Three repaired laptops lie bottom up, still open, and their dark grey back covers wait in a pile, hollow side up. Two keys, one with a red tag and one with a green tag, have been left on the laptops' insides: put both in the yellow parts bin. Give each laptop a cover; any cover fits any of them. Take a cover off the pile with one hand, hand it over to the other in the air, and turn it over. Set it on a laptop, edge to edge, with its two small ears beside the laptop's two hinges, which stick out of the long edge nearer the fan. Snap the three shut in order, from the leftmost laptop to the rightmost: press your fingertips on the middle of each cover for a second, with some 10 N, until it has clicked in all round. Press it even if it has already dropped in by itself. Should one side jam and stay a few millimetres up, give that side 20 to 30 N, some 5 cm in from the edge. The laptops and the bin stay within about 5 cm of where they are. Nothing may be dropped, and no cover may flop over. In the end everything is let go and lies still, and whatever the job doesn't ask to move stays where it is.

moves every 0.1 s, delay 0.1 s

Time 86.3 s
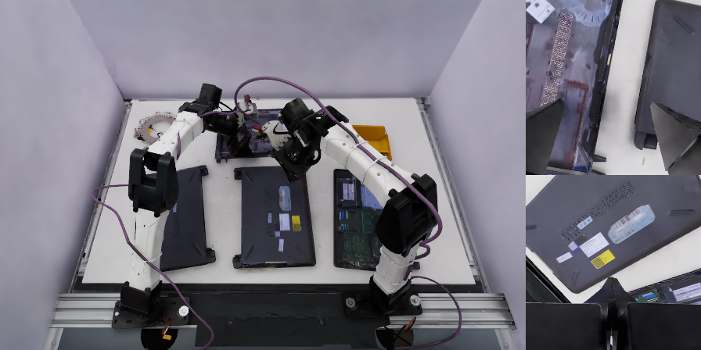C558 R505699366468594512559510580000 L483719416579561511514500401094

R459548485503510488500 L505521500510514506500
R471536492504510491500 L503511494505508504500
R481528497504509493500 L503502493502505502500
R493516502504508495500 L504500492501504502500
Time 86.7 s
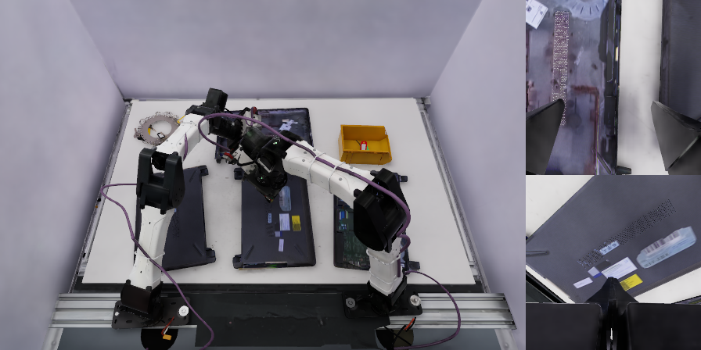C558 R493712360478597512562505579000 L484725418577563510505509401094

R498509504504507497500 L504499492500504501500
R500505504504505498500 L504499492499503501500
R500503503504504499500 L504499492499503501500
R500504502503503499500 L504499492498502501500
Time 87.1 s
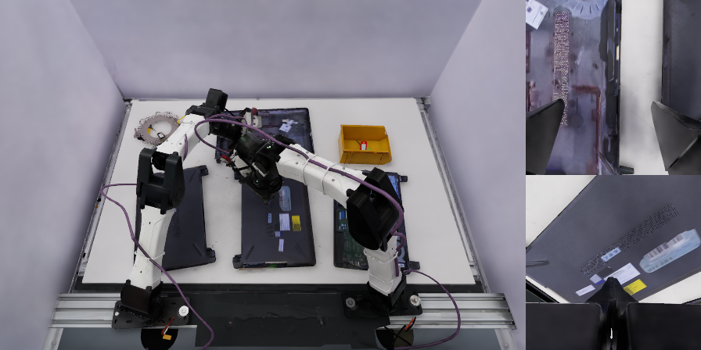C558 R493713360479597514564503577000 L484725418577563510504511401094

R500504502503503499500 L503499492
R501504501502502498500 L502499494
R502503499 L500498497
R502502499 L499497500
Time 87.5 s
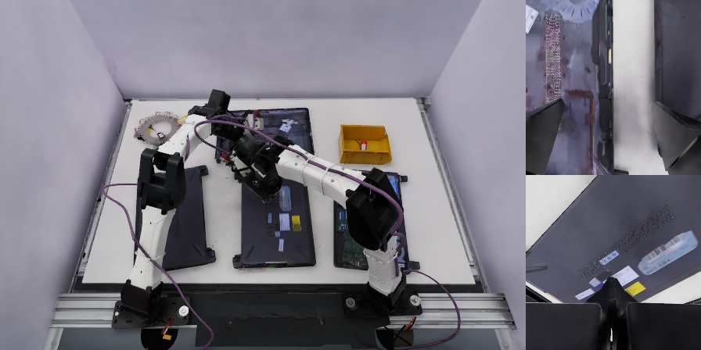C558 R492713361480597516566501575000 L485725416576564507502509400094

R502502499 L499497501
L499496502
L500496502
L500496502
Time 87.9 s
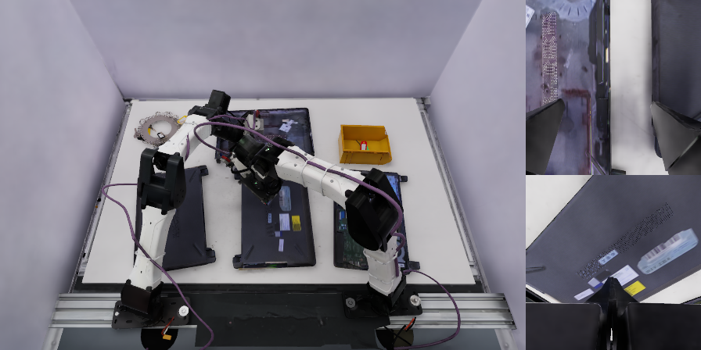C558 R493714361481597517566500575000 L485725415576564506502508400094

L500496502
L500496502
L500496502
L500496502
R499505500498500499500 L500496502
R498510501497500497500 L500496502
R497523502494500494500 L500497502
R495533503491500490500 L500497502
R494533504491500490500 L500497502
R496529502492500491500 L501497502
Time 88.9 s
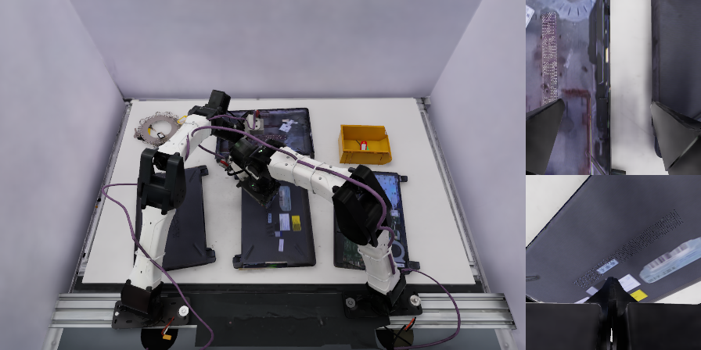C558 R491724362489599510566500575000 L485725415576564506502508400094

R499518500495500494500 L501497502
R500509499497500497500 L501497502
R499504500 L500497502
R499504500 L500497502
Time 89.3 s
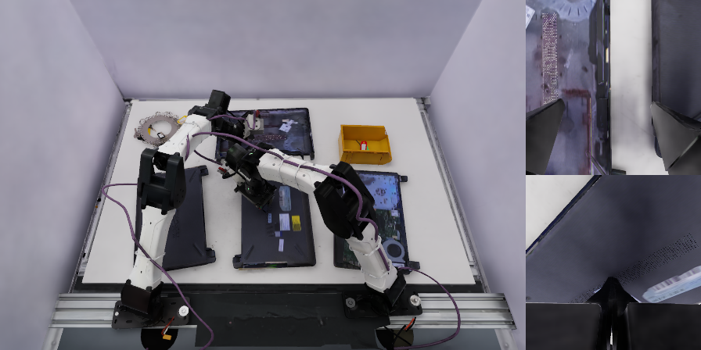C558 R491730362493600506566500575000 L485725415576564507502508400094

R499505500 L500498501
R500507499 L501498501
R503516496497500497500
R507524493495500495500
R509526492494500494500
R509526491494500493500
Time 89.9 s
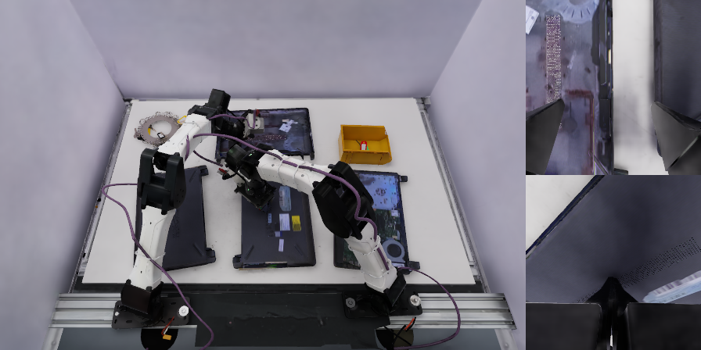C558 R491731362494600506566500575000 L485725416577564507502509400094

R511529490493500493500
R512532489493500492500
R514537487491500491500
R517542484490500489500
R517545484490500489500
R518548483490500489500
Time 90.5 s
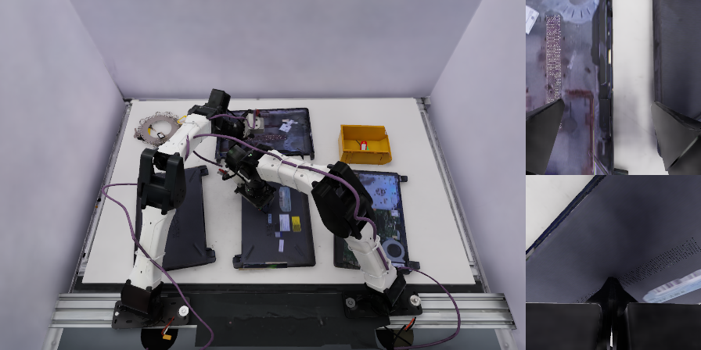C558 R491732362494600506566500575000 L485725416577564507502509400094

R518547483490500489500
R518546483490500489500
R519545483490500489500
R519544483490500489500
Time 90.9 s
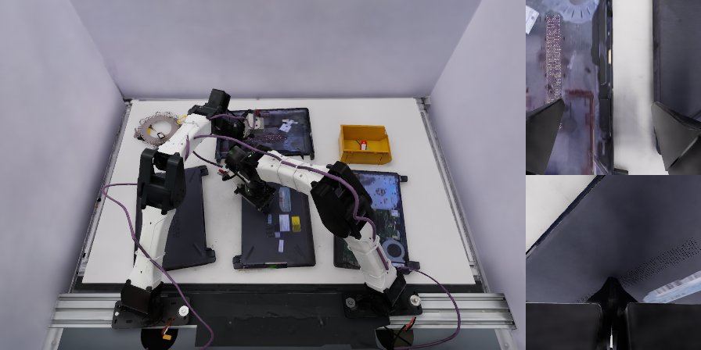C558 R491732362494600506566500575000 L485725416577564507502509400094

R519545483490500489500
R519545483490500489500
R519545483490500489500
R519545483490500489500
R519544483490500489500
R519544483490500489500
R514532487492500492500
R509519491495500495500
R505507495497500497500
R500495499500500500500
R501489498501500502500
R502483497502500503500
R504466495505500507500
R506448494509500511500
R505432495512500515500
R503425497515500518500
